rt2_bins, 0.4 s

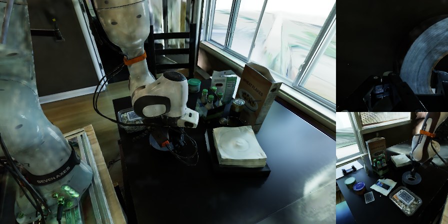R 388 -41 50, -1 -1 -100, -1 100 -1, 43. Camera 152 -407 626, 38 66 -65, 86 -51 -1

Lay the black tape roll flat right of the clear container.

0 128 128 119 128 128 128 247
